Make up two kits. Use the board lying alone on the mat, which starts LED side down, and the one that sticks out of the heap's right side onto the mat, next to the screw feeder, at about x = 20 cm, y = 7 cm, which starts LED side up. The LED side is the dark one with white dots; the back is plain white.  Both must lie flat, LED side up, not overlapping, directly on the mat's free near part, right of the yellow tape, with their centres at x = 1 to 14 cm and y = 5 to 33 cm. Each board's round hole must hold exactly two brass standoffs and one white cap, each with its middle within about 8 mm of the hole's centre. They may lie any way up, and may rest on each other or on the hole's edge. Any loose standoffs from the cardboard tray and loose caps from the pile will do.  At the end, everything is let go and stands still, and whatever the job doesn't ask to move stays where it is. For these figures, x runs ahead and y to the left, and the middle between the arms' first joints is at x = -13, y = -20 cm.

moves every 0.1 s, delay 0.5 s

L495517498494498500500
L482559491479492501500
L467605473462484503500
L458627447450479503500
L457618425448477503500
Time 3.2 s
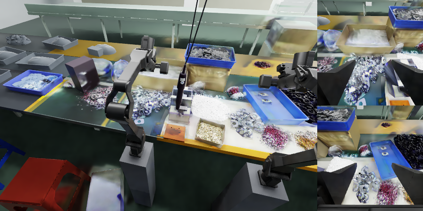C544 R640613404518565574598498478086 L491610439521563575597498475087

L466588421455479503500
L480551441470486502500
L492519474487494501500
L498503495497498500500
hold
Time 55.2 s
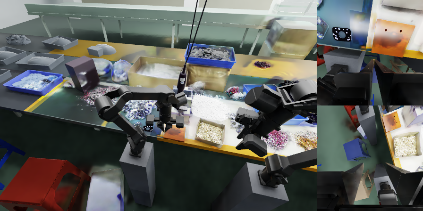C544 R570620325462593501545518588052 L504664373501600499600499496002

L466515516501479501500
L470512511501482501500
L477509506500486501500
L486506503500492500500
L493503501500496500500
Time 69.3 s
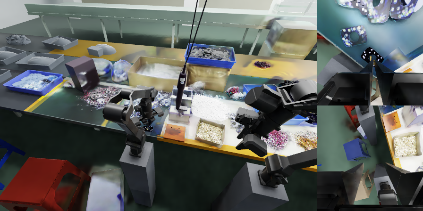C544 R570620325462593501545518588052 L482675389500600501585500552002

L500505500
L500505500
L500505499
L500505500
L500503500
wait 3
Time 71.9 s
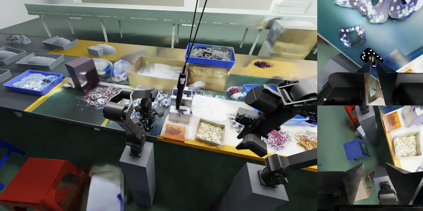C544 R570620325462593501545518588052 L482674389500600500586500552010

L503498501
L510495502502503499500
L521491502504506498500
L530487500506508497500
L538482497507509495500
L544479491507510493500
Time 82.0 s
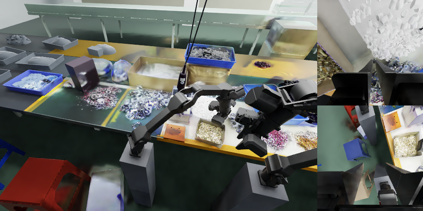C544 R570620325462593501545518588052 L596675402524597510564477573005

hold
hold
hold
hold
hold
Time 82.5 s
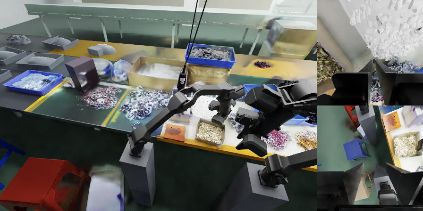C544 R570620325462593501545518588052 L597674402524596511564476573005

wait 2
L498498499
L493492498501501501500
L488485495501504501500
L482478492502507501500
L474473489502509501500
L467471487502510501500
L461469484502511501500
L455470481503512501500
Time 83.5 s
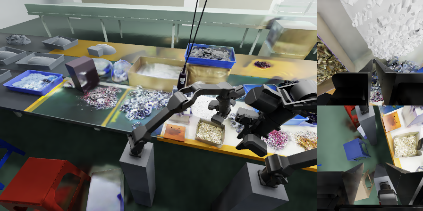C544 R570620325462593501545518588052 L594671401523597511565476572005

L449473480503512501500
L445478478503513501500
L442483477503514501500
L440489476503514502500
L440496475503514502500
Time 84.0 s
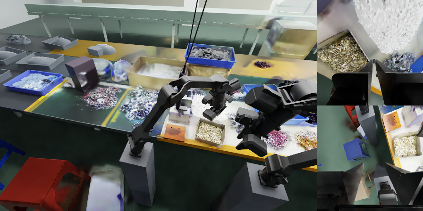C544 R570620325462593501545518588052 L578656395524597511577474558005

L442501476503513501500
L445506478503512501500
L450510479503512501500
L456513482502511501500
L463514485502509501500
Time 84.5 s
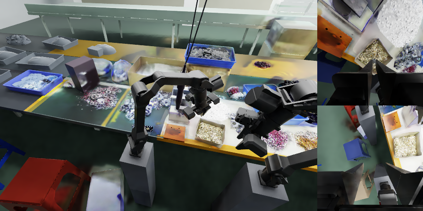C544 R570620325462593501545518588052 L549648383524596510589474537005

L471513488502507501500
L479511491501505500500
L488507495500503500500
L495502497
hold
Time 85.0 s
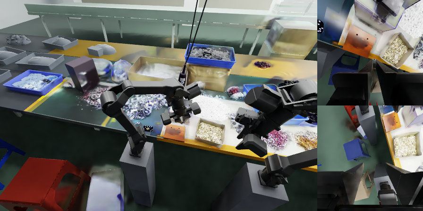C544 R570620325462593501545518588052 L525652373525596509595474518005

hold
hold
hold
L498502503
L493506511501497502500
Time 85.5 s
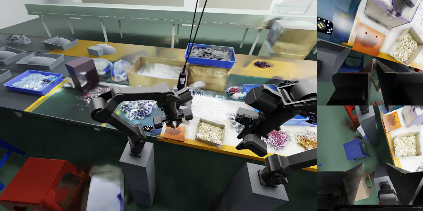C544 R570620325462593501545518588052 L519655370525596509596474513005

L485512520501494505500
L476516526500491507500
L467520530499489508500
L461523529498488508500
L456524526496487509500
L454523520495487508500
L454521513494487507500
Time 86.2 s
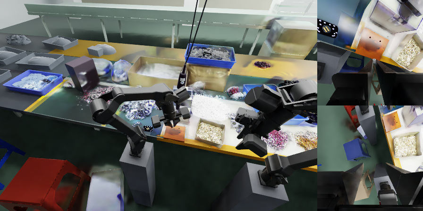C544 R570620325462593501545518588052 L514659377520597511596479520005

L458519506494489506500
L465516502495490504500
L473512499496493503500
L484507499497496502500
L494503499
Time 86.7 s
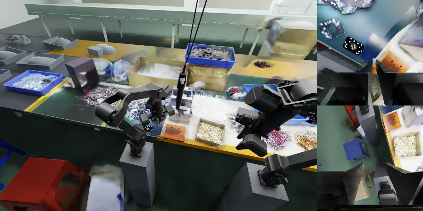C544 R570620325462593501545518588052 L493669388505600506590493542005

hold
hold
hold
hold
L500502500
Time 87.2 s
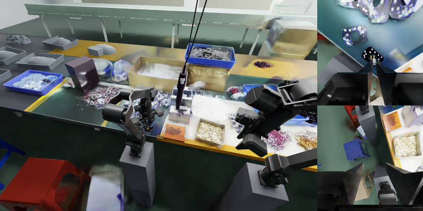C544 R570620325462593501545518588052 L481674388500600500586500552005

L500503500
L500504499
L500505499
L500505500
L500505500
L501505499
L501503499
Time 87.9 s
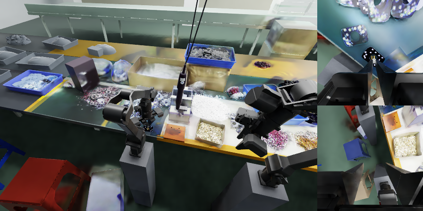C544 R570620325462593501545518588052 L482675388500600500586500551005

hold
hold
hold
hold
hold
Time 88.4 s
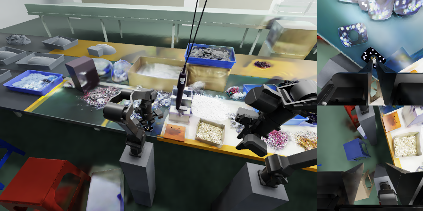C544 R570620325462593501545518588052 L482678388500600500586500551005

L499500500500499500514
L500500500500500500510
L500494500500500500507
L500488500500500500495
L500484501501500499506
L500489501
L500495501
hold
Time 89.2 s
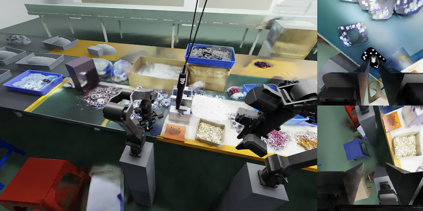C544 R570620325462593501545518588052 L482677388500600501586500551008

hold
hold
L503498500500501500500
L509496499500506500500
L517494496500512500500
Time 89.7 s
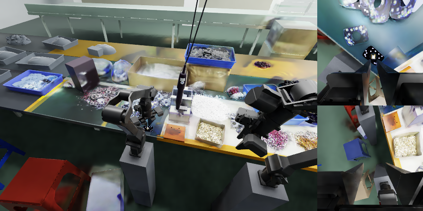C544 R570620325462593501545518588052 L481673388500600501586500552013

L525491493501518499500
L531488489501522499500
L534486484501525499500
L535485479501527499500
L534485475500527498500
L530485473500527498500
L525487472500524499500
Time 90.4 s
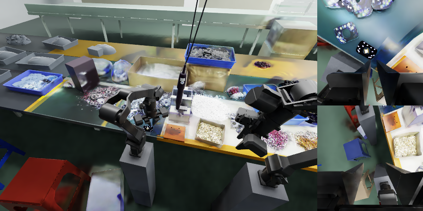C544 R570620325462593501545518588052 L491669385501600502595499530013

L519489474501521499500
L513492479500515499500
L507495487500510499500
L503498494500504500500
hold
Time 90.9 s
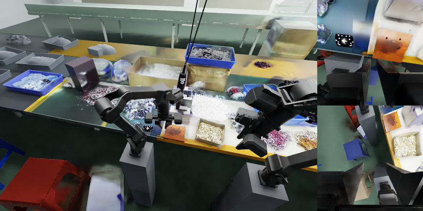C544 R570620325462593501545518588052 L507662373504600501599496485013

hold
hold
hold
L503498502
L510495504500504500500
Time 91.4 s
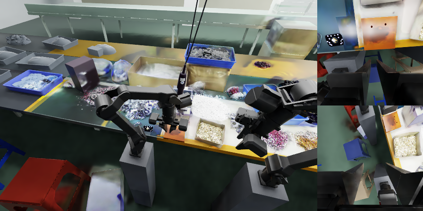C544 R570620325462593501545518588052 L510660367505600501595495470013

L520491507500508500500
L530489510500512501500
L540488512501515501500
L548490514501518501500
L554495515501520501500
L559500515500521501500
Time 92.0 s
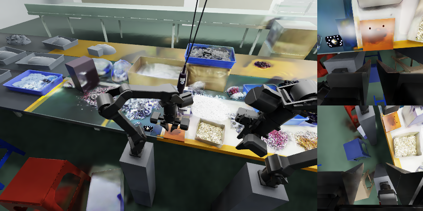C544 R570620325462593501545518588052 L514658369505600500594495466013

L560506514500521502500
L559511513501520501500
L555518511501520502500
L550520508500519501500
L543522506500517501500
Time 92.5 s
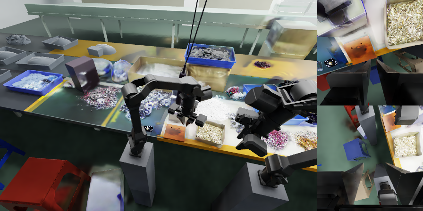C544 R570620325462593501545518588052 L538655376503600499579497439013

L535520504500514501500
L525517503500510501500
L515510501500506500500
L505504500
hold
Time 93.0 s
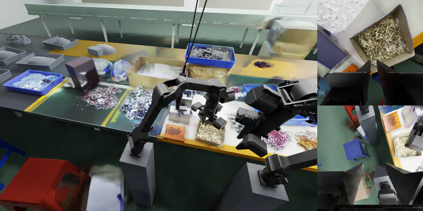C544 R570620325462593501545518588052 L564664382501600499555499416013

hold
hold
hold
hold
hold
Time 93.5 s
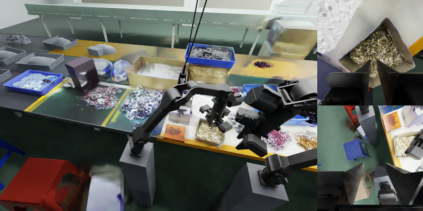C544 R570620325462593501545518588052 L571669382500600498547499412013

hold
L500502501
L501505501
L501505501500501500500
L500505500
L501505500
L501505500
L501505500
L501505500500501500500
L501504500
L500504500
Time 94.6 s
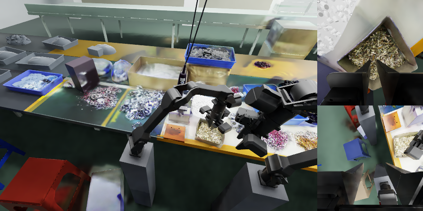C544 R570620325462593501545518588052 L571672382500600498546498411013

L500504500
L500505500
L500504500
L500503500
L500502500
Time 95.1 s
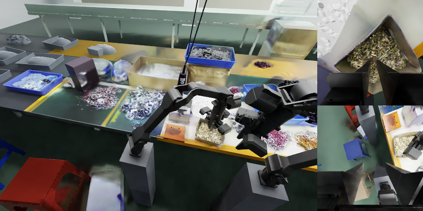C544 R570620325462593501545518588052 L572674383500600498545498411013

hold
hold
L500501500500500501495
L500501500500500501495
L500501500500500500495
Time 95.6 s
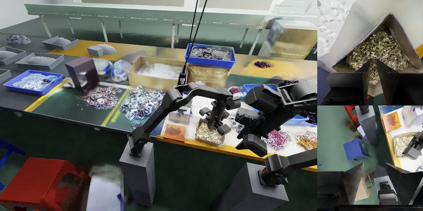C544 R570620325462593501545518588052 L572675383500600498545498411013

L499501502501500500496
L500495500
L499489501
L500485501
L501487499
L501493498499500499505
L501497499
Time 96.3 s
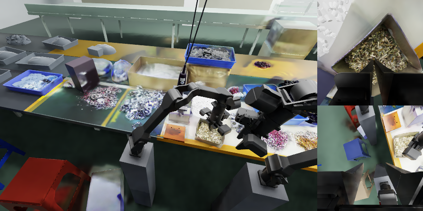C544 R570620325462593501545518588052 L572675382500600498545498411001

L501498499
L501498499
L501498499
L501498499
L501498499
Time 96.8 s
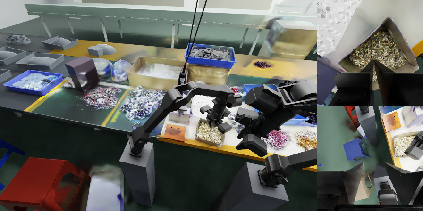C544 R570620325462593501545518588052 L572671383499600499545499411001

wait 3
L498498500
L492494499
L484488498500499500500
L475483496500498500500
L467480494500497500500
L460479492500496499500
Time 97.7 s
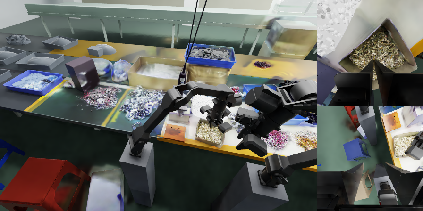C544 R570620325462593501545518588052 L572670383500600498545499411001

L454481490500496499500
L449484488500496499500
L446487487500496499500
L444492486500495499500
L444498485500495499500
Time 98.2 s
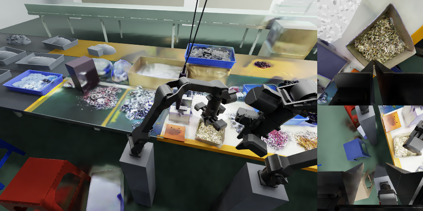C544 R570620325462593501545518588052 L559661380500600499548499412001

L446504485500496499500
L449508485500496499500
L454511486500496499500
L461513488500496499500
L469513490
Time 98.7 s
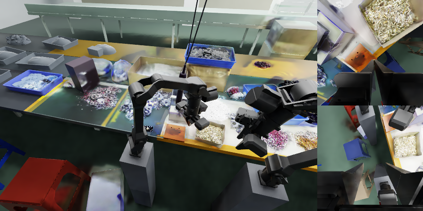C544 R570620325462593501545518588052 L532655374503600499555498416001

L477511492500498500500
L487507495
L495502498
hold
hold
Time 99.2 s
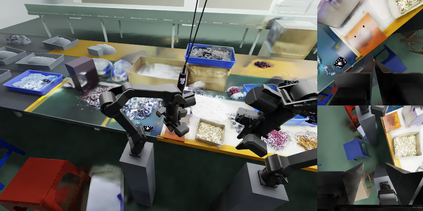C544 R570620325462593501545518588052 L511660367505600499559497420001

hold
hold
L500501502500499500500
L499502506500496500500
L496503511500491500500
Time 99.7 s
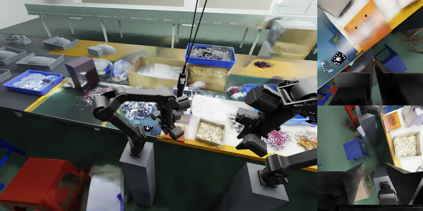C544 R570620325462593501545518588052 L507661366505600499560497420001

L493505516500487500500
L490506521500483501500
L487507525500479501500
L483508527500476501500
L479509528499474501500
L475510528499473501500
L471511527499471501500
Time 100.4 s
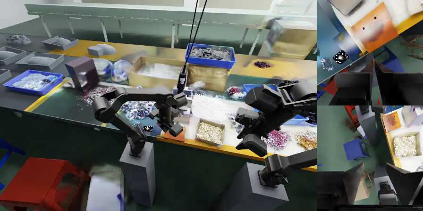C544 R570620325462593501545518588052 L505663372505600500573496431001

L468511524499470501500
L465510521499470501500
L463510517499471501500
L463510514499472501500
L464509510499473500500
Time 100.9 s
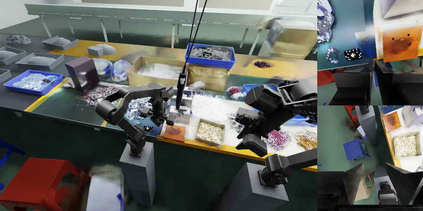C544 R570620325462593501545518588052 L494667385503600501596497471001

L466509506499475500500
L469508502499478500500
L473507500499481500500
L478506499499484500500
L484504499500488500500
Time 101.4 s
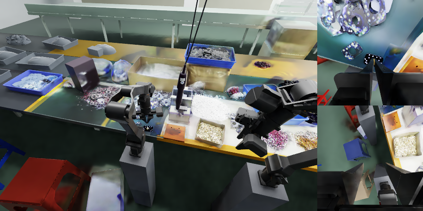C544 R570620325462593501545518588052 L477672394501600501598498520001

L491503498500493500500
L497501499
hold
hold
hold
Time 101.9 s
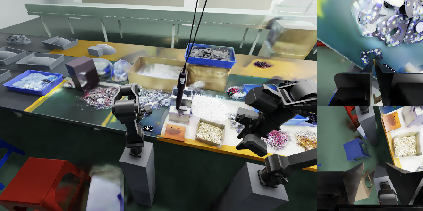C544 R570620325462593501545518588052 L464675394501600500587499550001

hold
L500503499
L500504500
L500505499
L500505500
L500505500
L500505500
L500505499
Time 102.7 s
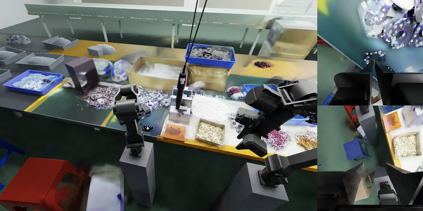C544 R570620325462593501545518588052 L464676394501600501586499551001

L500503499
hold
hold
hold
L500500500500500500514
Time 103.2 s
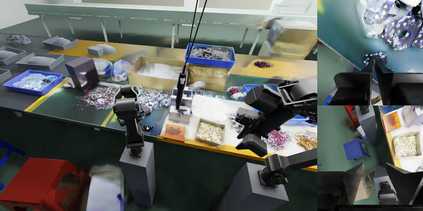C544 R570620325462593501545518588052 L464678394501600501586499552001

L500500500500500500511
L500500500500500500507
L500500500500500500495
L500500500500500500506
hold
hold
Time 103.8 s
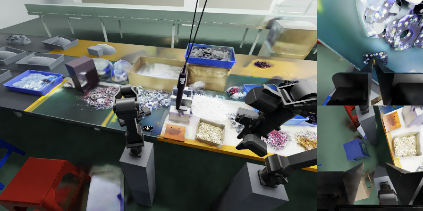C544 R570620325462593501545518588052 L464678394501600501586499552017

hold
L500494500
L500488500
L500484501
L500488500
